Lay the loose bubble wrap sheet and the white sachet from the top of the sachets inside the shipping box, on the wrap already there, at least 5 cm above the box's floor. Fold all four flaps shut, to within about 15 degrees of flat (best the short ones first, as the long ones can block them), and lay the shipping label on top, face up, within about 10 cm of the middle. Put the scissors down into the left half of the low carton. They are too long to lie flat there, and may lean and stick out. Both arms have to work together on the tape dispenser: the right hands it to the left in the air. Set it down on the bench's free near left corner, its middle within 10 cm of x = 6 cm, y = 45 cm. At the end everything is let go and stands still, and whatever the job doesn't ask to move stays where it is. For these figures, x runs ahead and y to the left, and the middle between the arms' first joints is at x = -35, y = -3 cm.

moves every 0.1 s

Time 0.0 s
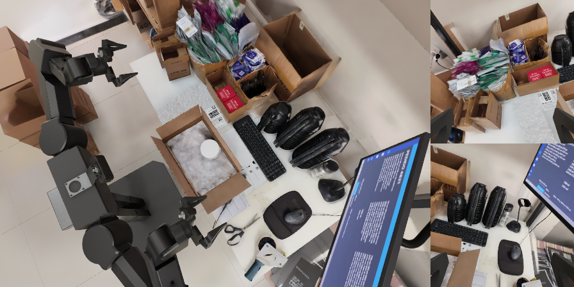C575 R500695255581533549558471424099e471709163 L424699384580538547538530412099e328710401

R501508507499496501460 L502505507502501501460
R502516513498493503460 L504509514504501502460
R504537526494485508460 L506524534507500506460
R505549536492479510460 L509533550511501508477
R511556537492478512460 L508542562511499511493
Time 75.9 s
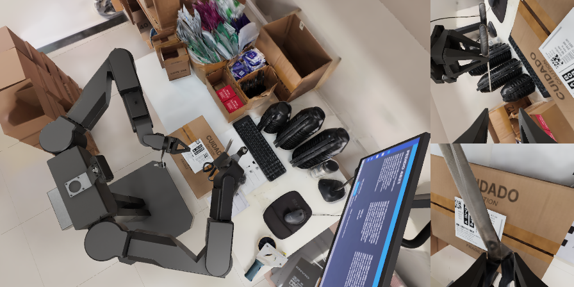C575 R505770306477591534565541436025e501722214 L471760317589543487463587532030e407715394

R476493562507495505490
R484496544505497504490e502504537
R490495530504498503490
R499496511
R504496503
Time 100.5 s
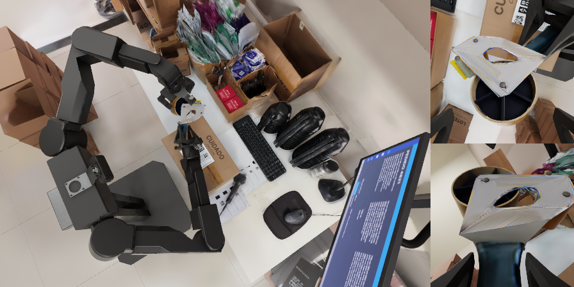C575 R464768347479490597579557523049e497755229 L463743364511599490434500425099e385689396

L491525506
L494528500e502498499
L495532498e506497497
L495529500502501504500
L500521495
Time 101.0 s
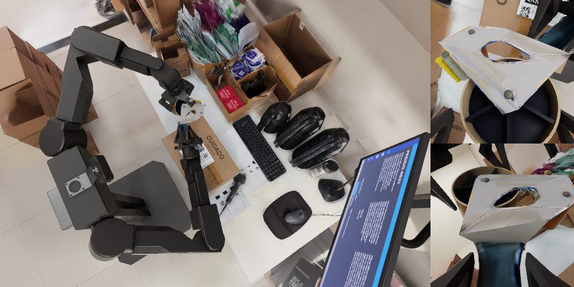C575 R464768347479490597579557523049e497755229 L462753366512599491435501424099e385689396

L500519494
L496519495
L496513496e503500499
L497508496e502498498
L496506496
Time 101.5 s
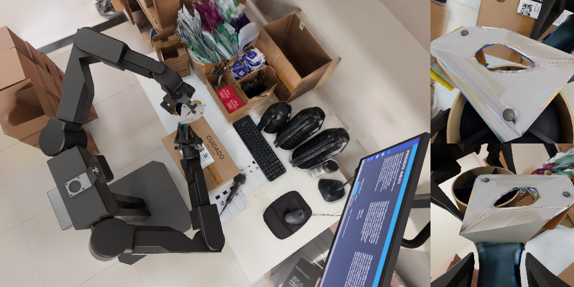C575 R464768347479490597579557523049e497755229 L462759366510599491435500424099e387690396

L498500496
L498500496500501500460
L498501496500501500460
L499500499500501500460
L499500499500500500460
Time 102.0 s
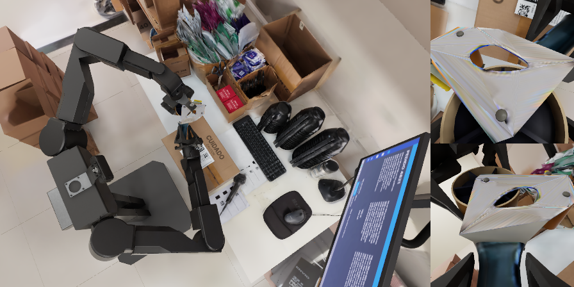C575 R464769347479491597579557522049e497755228 L462759365510599491434500425089e387689396

L500500500500500500460
hold
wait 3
R500501500500500500527
R499501500500500500527
R500501500500500500525
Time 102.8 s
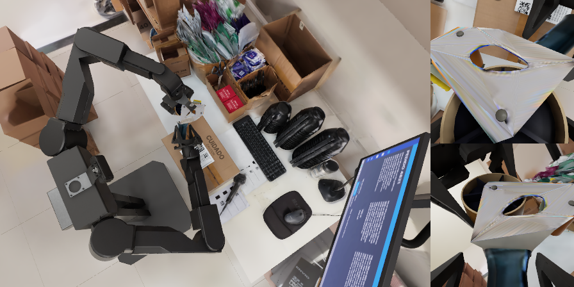C575 R463766346478488597579557525071e497755228 L461759365509599491434499425088e387689396

R503509501497501500507
R503511501497501500500
R502509500
R502507500
R503507495
R504506490
R506506476
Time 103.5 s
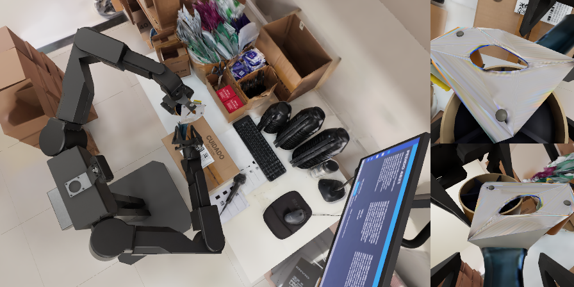C575 R465766345479489597579556524074e497754225 L461759365510599491434500425088e387689396

R507507465
R506506453
R505503448
R506499445 L493500507500496500490
R507496446 L487501514500491500490
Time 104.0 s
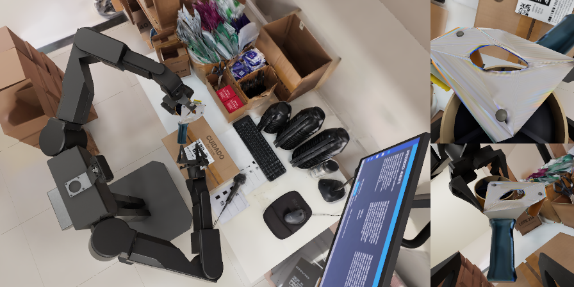C575 R471767322480489597579556523074e495749205 L461759365510599491436500423088e384690397

R503496460 L470502531500482500490
R500498474 L456501545500474500490
R495499489 L449500552500471500490
R494500496 L450502549500471499490
R495501498 L455514540500472500490
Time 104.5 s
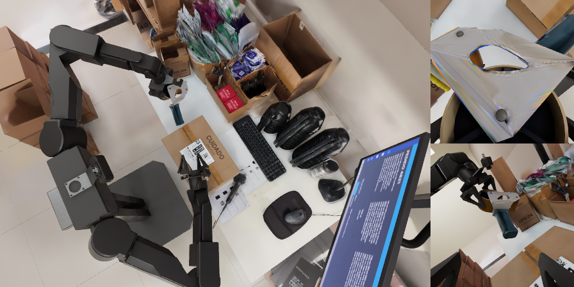C575 R472766313480490597580556523074e493745195 L444761385513599496474499404088e362693402

R496501498 L458523536500472500490
R496501498 L466539527500473501490e469529506
R496501498 L470551521500473501490e479533507
R497500498 L472564511498475500490
L473562510499476500490
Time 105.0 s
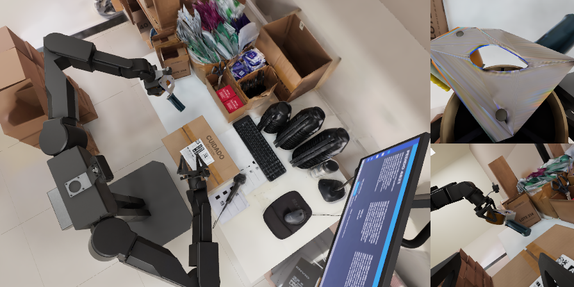C575 R472766313479490597579557523074e493745195 L428783402516599506529501404088e348707405

L473553513502479495490
L471549514504481491490e477527500
L466541514506484487490e465526497
L467535514508487484490
L473526514511490482490
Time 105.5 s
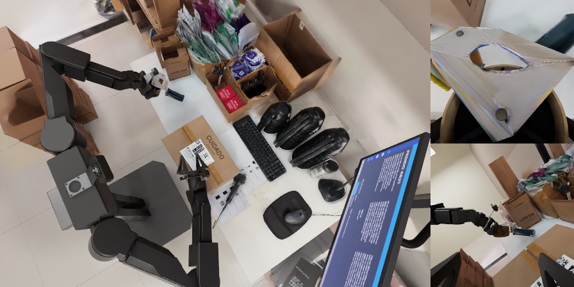C575 R471766313479490597579557523074e493745195 L417803411533591523555501416088e338717405

L477526513512491482490
L480528508511493485490
L481530506510494487490
L484528507510496488490
L487528510511497490490
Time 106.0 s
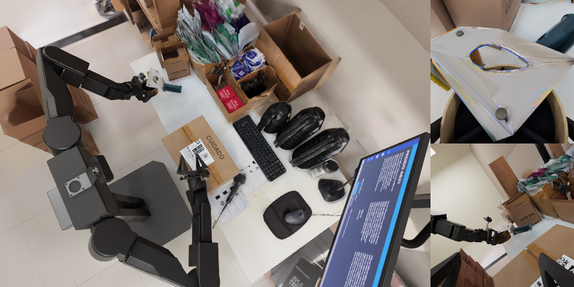C575 R471766313479490597579557523074e493745195 L410814418558565549565500424088e336724404

L490526508510498491490
L495523504509500491490
L495517502506499494490
L493513504504499498490
L496505504e499507499
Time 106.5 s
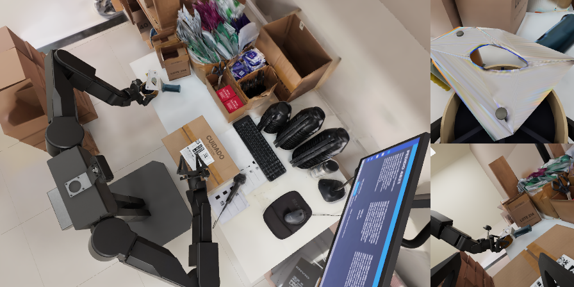C575 R471766313479490597579557523074e493745195 L409822419565551556565500424088e341731405

L497503503
L499500502
L499499503
L499499503501499500514
L499499503501499500512
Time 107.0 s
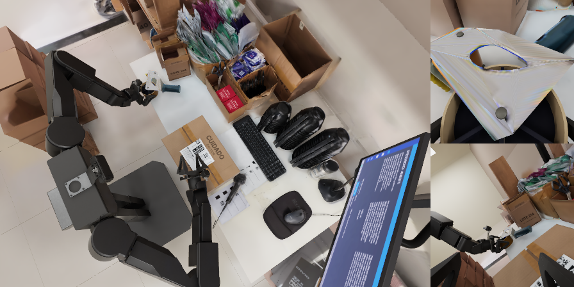C575 R471766313479490597579557523074e493745195 L409823419565551556565500424089e340732405

L499500502500500500512
L497503500
L498502500
hold
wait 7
L497495497
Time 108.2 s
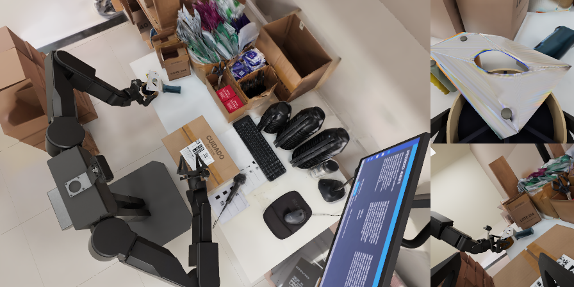C575 R471766313479490597579557523074e493745195 L409822419565551556565500424099e339731405

L493491494
L484480486
L477473479
L477462475
L480456475
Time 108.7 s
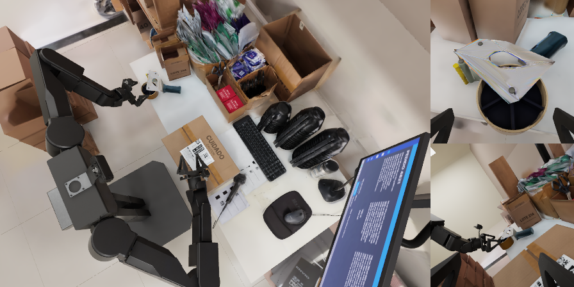C575 R471766313479490597579557523074e493745195 L400811414564551557565502424099e329724402

L487443478
L490435482
L498443488500500496500
L500460490500500496500
L503482491
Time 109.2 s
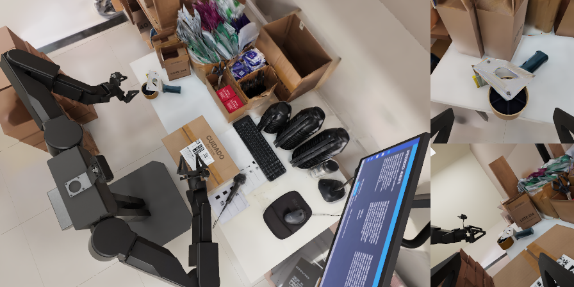C575 R471766313479490597579557523074e493745195 L395790410564552557566501425099e312712392

L504489494
L500496498
L501496498
L500497498
L501497498
